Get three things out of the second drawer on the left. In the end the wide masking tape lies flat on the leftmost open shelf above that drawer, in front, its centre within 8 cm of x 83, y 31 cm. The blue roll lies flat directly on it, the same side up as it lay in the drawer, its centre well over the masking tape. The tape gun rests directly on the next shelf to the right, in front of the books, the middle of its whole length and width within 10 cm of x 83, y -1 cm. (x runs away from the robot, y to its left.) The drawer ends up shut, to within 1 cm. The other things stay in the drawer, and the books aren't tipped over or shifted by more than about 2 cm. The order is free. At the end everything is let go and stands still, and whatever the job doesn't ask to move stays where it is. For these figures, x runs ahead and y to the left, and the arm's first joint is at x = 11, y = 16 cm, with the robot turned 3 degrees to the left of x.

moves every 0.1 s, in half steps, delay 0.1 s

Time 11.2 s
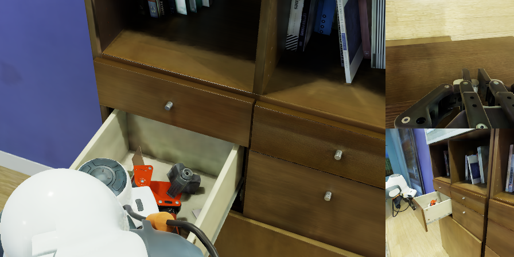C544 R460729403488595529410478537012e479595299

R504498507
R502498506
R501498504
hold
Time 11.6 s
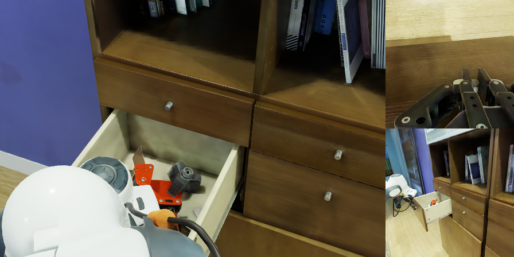C544 R460729404488595529410477538012e479595299

R501498502500500500525
R501496502500500500525
R501496502500500500525
R502506490499500498517
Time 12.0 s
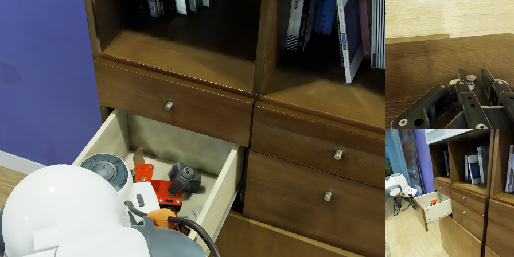C544 R460727406488595530410477538025e479595299

R503492475496500498508
R502474465
R499438454492498496500
R498406444489494493500
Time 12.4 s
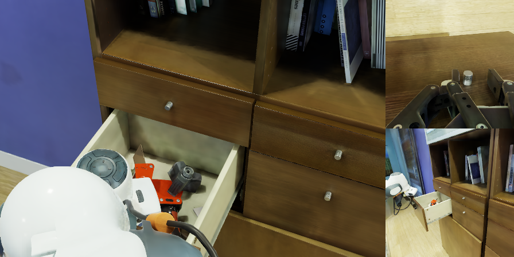C544 R460726406488595530410477537037e479595298

R504382455483486486534
R512372467479480481534
R527400501476478481532
R538434534475476482522
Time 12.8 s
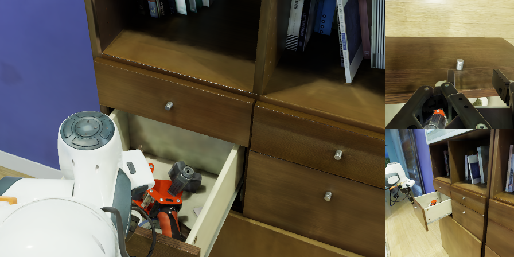C544 R460708402492597522406485531053e478597282

R536472548476476486513
R536504563476476489500
R537524576475476492500
R536532579476476493500
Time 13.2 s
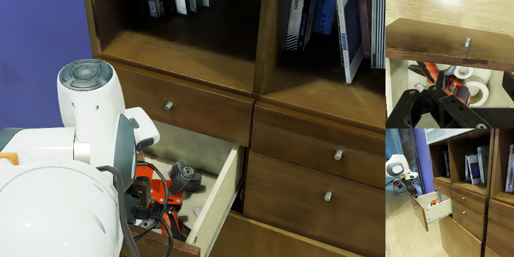C544 R465700407498599516403494523071e477596285

R536538585479478497500
R533540584480478498500
R531540578482480500500
R520532556484484500500
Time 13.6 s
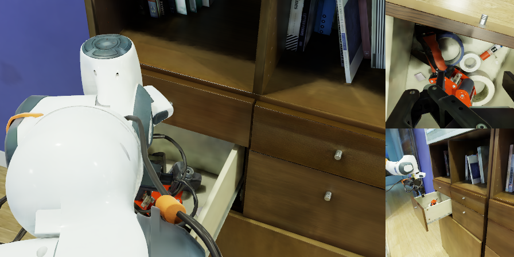C544 R472703419500600509401499514071e478595302

R515530547486486499500
R510526538489488499500
R509524534490488500500
R510522528490490500500
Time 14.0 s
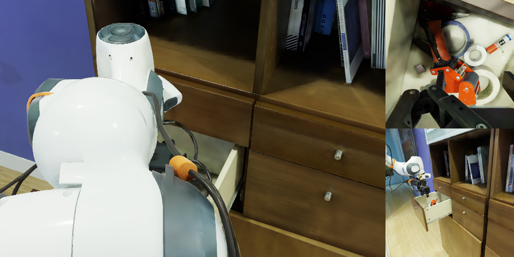C544 R476707429500600505400499508071e480596315

R509522521490492500500
R507520518492492499500
R504520515492492499500
R502518512492492499500
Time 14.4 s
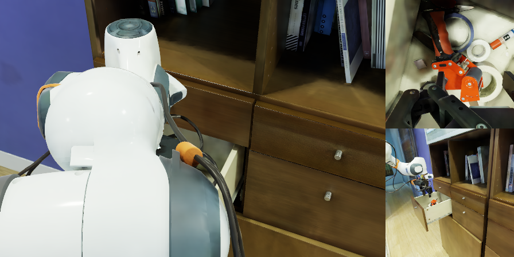C544 R478708433500600504400499506071e480597320

R503518510492492499500
R502516509492492499500
R501514504493494501500
R500512500493496501500
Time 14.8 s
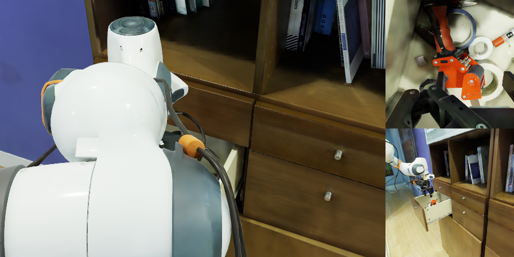C544 R478709435500600503400500504071e481598323

R499510496493496501500
R496510493493496501500
R494510492493496501500
R494510492493496501500
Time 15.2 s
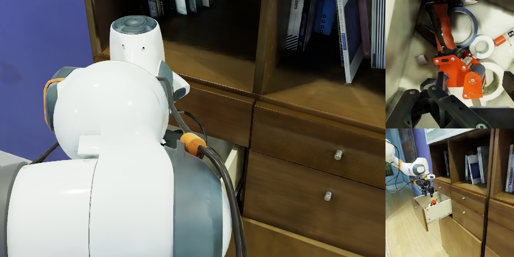C544 R479710436500600502400500504071e481598324

R493508495494496499500
R493506498
R494504499
R496502501
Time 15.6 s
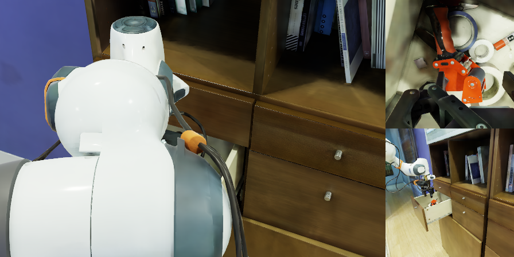C544 R479711435500600500400500502071e481598325

R499500498
hold
hold
hold
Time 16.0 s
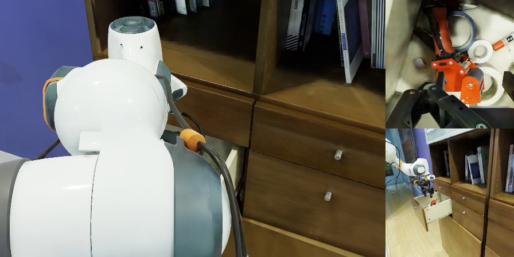C544 R478711435500600499400500502071e481598326

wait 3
R494512521508502504500
R490526542516502507500
R485546564526502512500
R480564573531504516500
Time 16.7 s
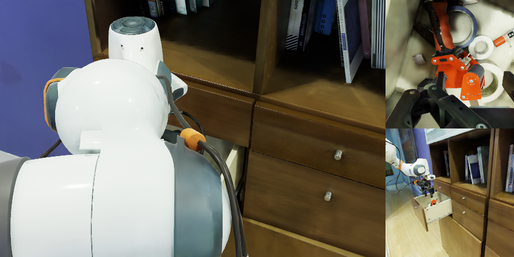C544 R478712438499600503400499502071e481599327

R484560560527504514500
R485568551524502514500
R485572548524502514500
R488576539519502510500
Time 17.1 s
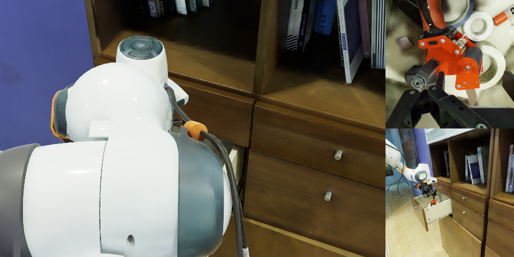C544 R476719446494599514400494502071e482601332

R488578530514502507500
R489570522508502504500
R487560519507502505500
R489542515507502505500
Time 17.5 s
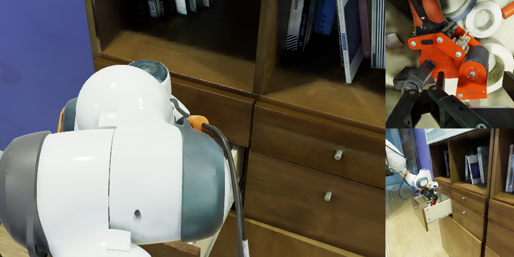C544 R475730450491598520400491502071e482604339

R490530510507502505500
R492518509505502503500
R492510506505502503500
R492504506507502502500
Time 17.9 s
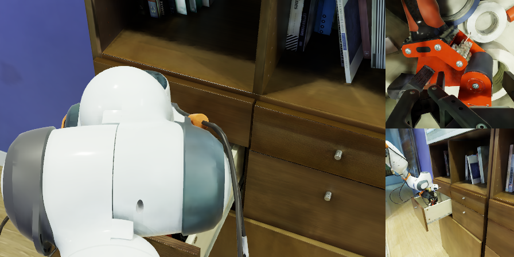C544 R474736451491598519400490502071e482606343

R494502508507502502500
R494504508507502502460
R495504507505502503460
R497504505505502503460
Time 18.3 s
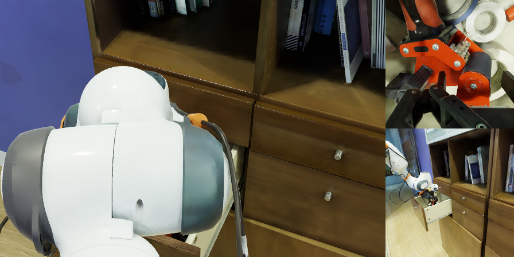C544 R474736451491598520400490501064e482606343

R497504503505502503460
R498504501504502502460
R500502500501500502460
R502500499501500502460
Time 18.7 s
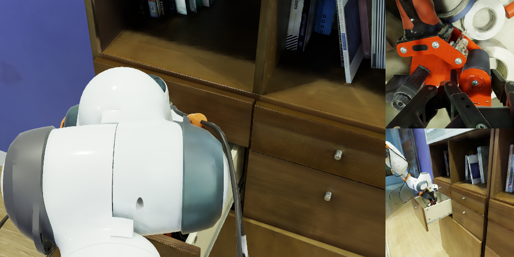C544 R473737452490597522401489502042e482607344

R502500499500500500460
R502482499500500500460
R500464497
R490434498492498499490
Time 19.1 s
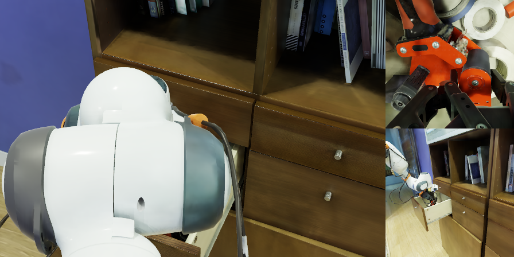C544 R473737452490597523401489502041e482606343

R480406498485494497490
R468376495475490495490
R461356493467486491490
R468348480464484488490
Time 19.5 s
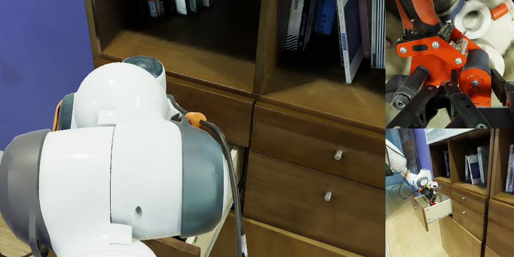C544 R471731451489598516401488500041e482605341

R479350471465482485490
R509364451472480484490
R533378437479478487490
R538412448487484487490
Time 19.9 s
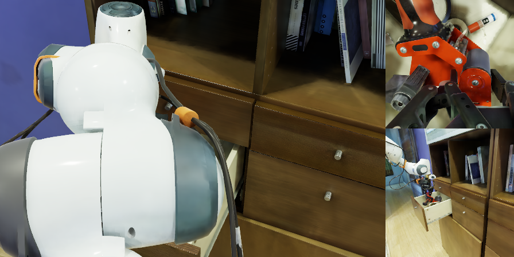C544 R464712447491600499401491490041e480603337

R535440464492490491490
R528460477495496491490
R523472484496498493490
R521476485496500493490
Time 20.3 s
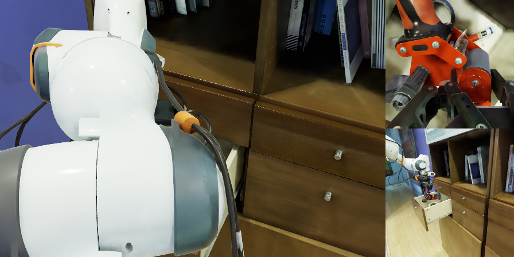C544 R466704443493600494402492484041e480601333

R523476487496500493490
R520476489498500494490
R511478494
R503484497
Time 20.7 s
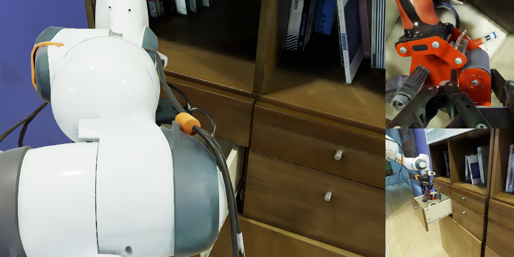C544 R469703441495600493402494483041e480601332

R498492501
R495500504
R495504504
R498506504
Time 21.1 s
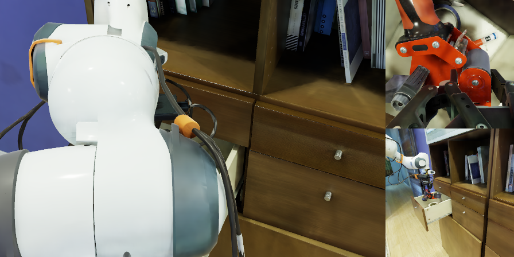C544 R469700440496600493402495483041e480600330

R498506504
R501506504
R500506503
R498504504
R498504504
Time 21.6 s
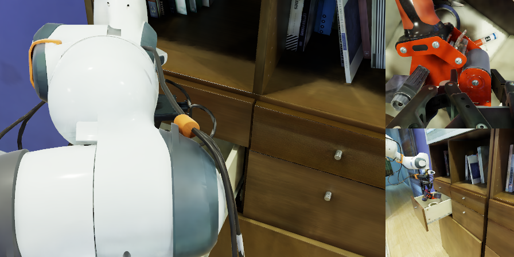C544 R469701440496600493402495483041e480600330

R498502504
R499500506
R500498503
hold
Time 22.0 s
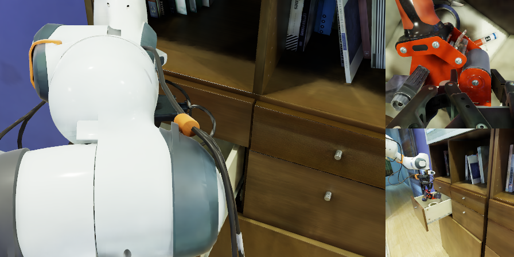C544 R469701441496600492402495483041e480600331

hold
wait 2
R518482478500494497490
R537464457500488497490
R562442431505480496490
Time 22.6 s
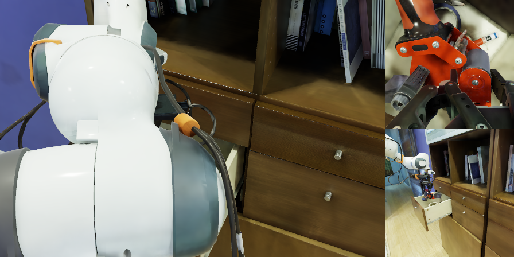C544 R470701441496600493402495483041e480600331

R586424409509474495490
R601412396513470494490
R607408391516468492490
R608410396519468492490
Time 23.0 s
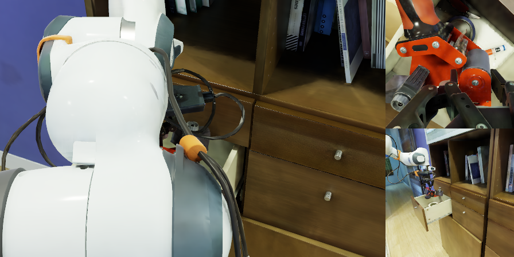C544 R482690434500600496404499472041e481597319

R606414403521468491490
R601420412521468491490
R597426423520468489490
R598432430520468489490
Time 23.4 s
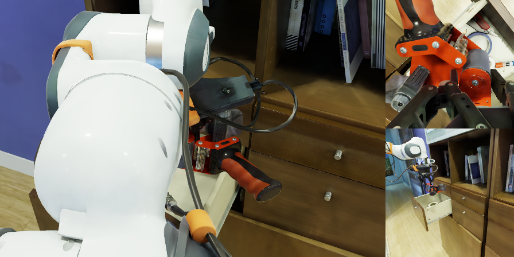C544 R499676423505600506409507459041e481595301

R600434436520468489490
R596446450518468490490
R592456464516470492490
R582466477515470493490
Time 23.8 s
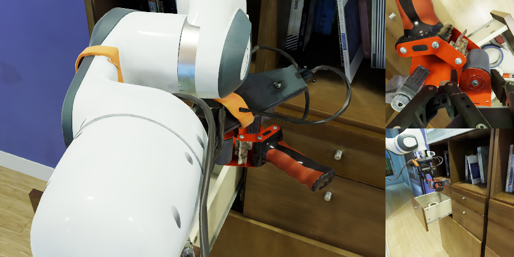C544 R514665415508599514416514448041e481595289

R581478498513468494490
R584484517512466495490
R584486530512466495490
R583490548510466497490
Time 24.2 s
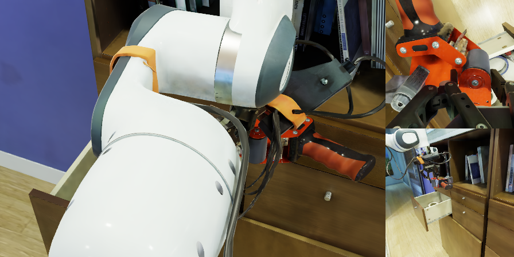C544 R525662412508598518423518439041e482596286

R583494564509466498490
R570498569508468501490
R567500579508468501490
R570502585508466501490
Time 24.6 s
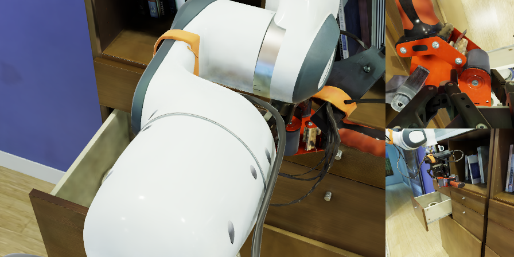C544 R540661416506598521434520428041e486595293

R571502587508466501490
R574504590508466501490
R576508590508466501490
R570508585508468501490
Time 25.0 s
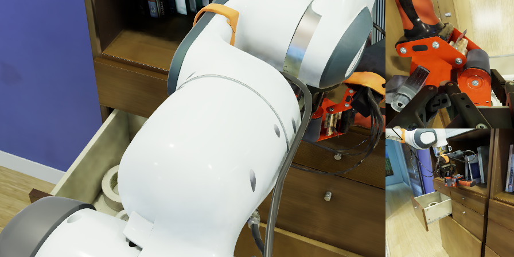C544 R550662425502597523445520419041e489595305

R562512579507472499490
R552512566506476501490
R541510557506480501490
R535508546505482503490
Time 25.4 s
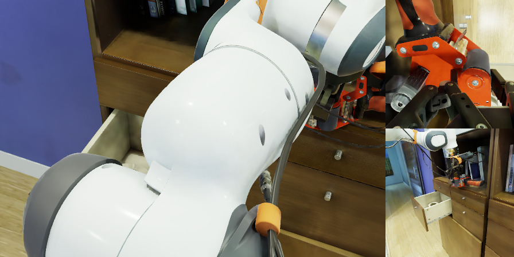C544 R558665434500597524455522413041e492597317

R528502534505486503490
R523504525505490503490
R518506519505492503490
R513510515505494503490
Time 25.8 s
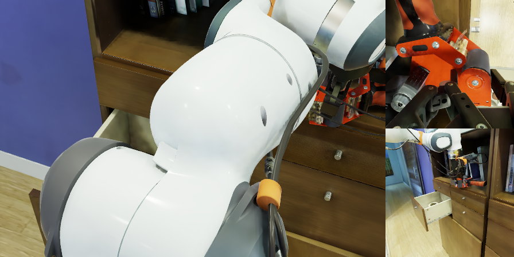C544 R561667437498597524460521411041e493599323

R510512512505494503490
R510512512507496502490
R510512512508496504490
R510508512508496504490
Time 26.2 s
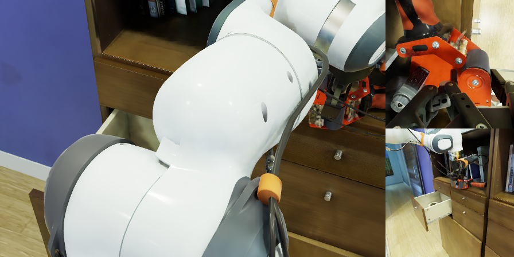C544 R562669438498597523461520410041e494599325

R510506512507496502490
R509506514507496502490
R509506514507498502490
R509506514507498502490
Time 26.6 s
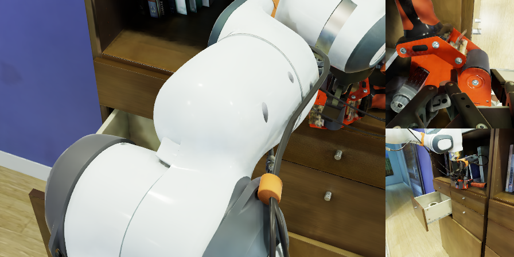C544 R562670438497597523461520410041e494599325

R509506514507498502490
R509506511506498501490
R508504509
R508504509
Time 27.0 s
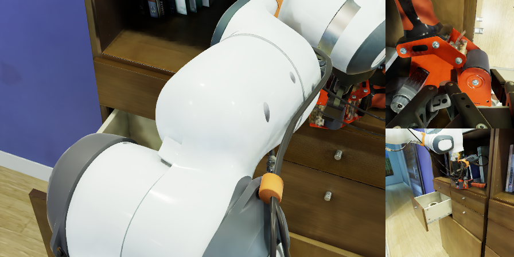C544 R562670439496597525462521410041e494599325

R506504508
R505504506
hold
R496504498
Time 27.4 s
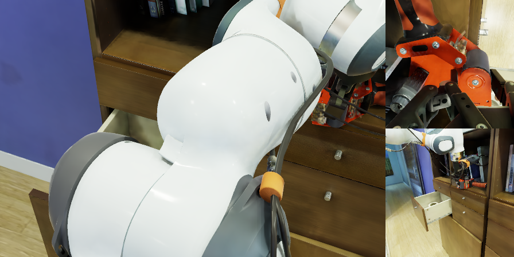C544 R563670440496596527462523411041e494600326

R496504498
R497504497
R497504497
R497504497
R497504497
R497504497
R497504497
R497504497
R497504497500500500521
R497502497500500500521
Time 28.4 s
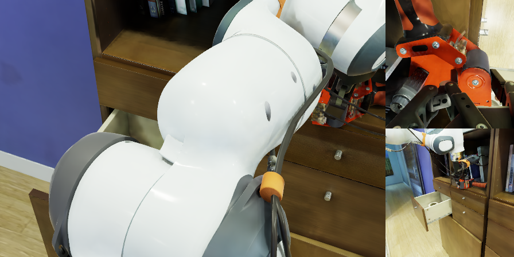C544 R563670440496596527462523411041e494600326

R497502497500500500521
R497500497500500500515
R503470487500500500507
R505442481
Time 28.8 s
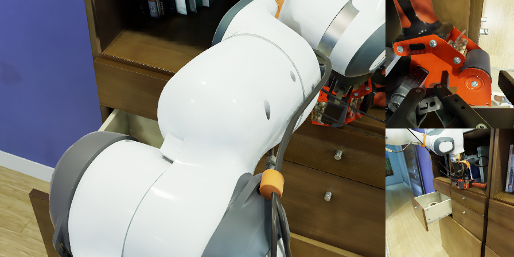C544 R563671440496597526462523410062e494600326

R491420466504500499500
R472406453504500499500
R442426444507500499500
R415454440511502501500
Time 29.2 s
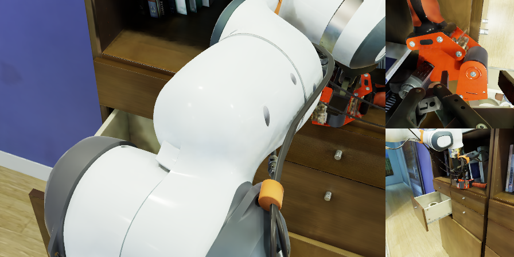C544 R564665439498596528463526411062e494599324

R397484437513504500500
R417498449511504501500
R414508452511504501500
R412514453514504501500
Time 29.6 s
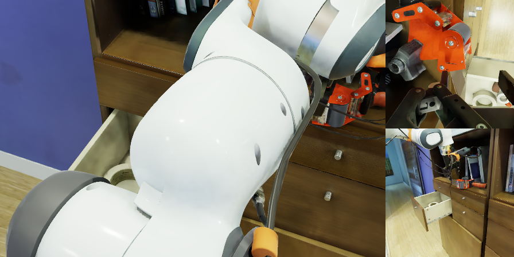C544 R553659433500594533464531412062e490596309

R404518452516504500500
R419512458513504500500
R415514459511504501500
R414518462513506503500
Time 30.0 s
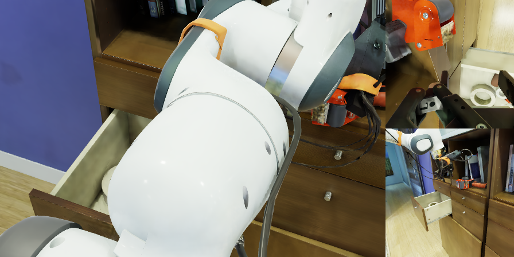C544 R541662430501592539464536414062e487595298

R407524465513506503500
R425520468510504502500
R423526475507504505486
R424530482505506509486
